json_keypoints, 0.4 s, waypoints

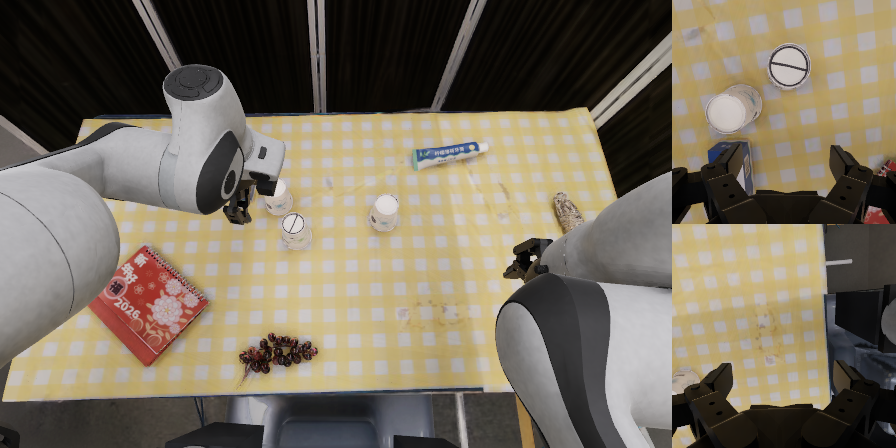R 325 -257 309, -4 1 -100, -100 0 4, 85. L 530 183 170, -1 0 -100, -99 10 1, 75. Camera 220 -5 853, 37 2 -93, 7 -100 0
{"right": {"points": [329.7, -258.3, 428.9, 377.2, -257.7, 306.9, 272.4, -257.2, 311.2]}, "left": {"points": [530.3, 183.3, 290.3, 482.5, 188.0, 170.5, 576.8, 178.5, 170.0]}}

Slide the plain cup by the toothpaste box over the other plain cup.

{"left": {"points": [605.1, 157.2, 225.3, 557.5, 164.2, 105.6, 651.6, 151.1, 105.0]}}
